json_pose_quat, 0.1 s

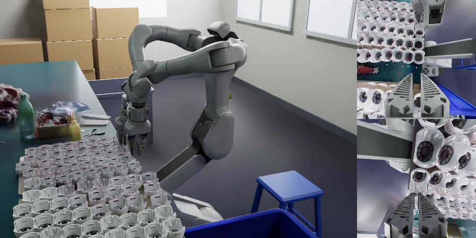R 191 -118 65, 8 -41 -91, 98 18 0, 13. L 197 187 146, 1 -25 -97, -100 -7 0, 24. Base. Camera 544 1663 847, -32 -88 -34, -94 34 0
{"right": {"position": [0.191, -0.118, 0.065], "rotation": [0.164, 0.625, 0.751, -0.137], "gripper": 0.013}, "left": {"position": [0.197, 0.187, 0.146], "rotation": [0.087, 0.726, -0.677, 0.089], "gripper": 0.024}, "base": [0.000, 0.000, 0.000]}

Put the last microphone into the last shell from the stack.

{"right": {"position": [0.192, -0.118, 0.069], "gripper": 0.014}, "left": {"position": [0.197, 0.187, 0.145], "rotation": [0.087, 0.726, -0.676, 0.089]}}
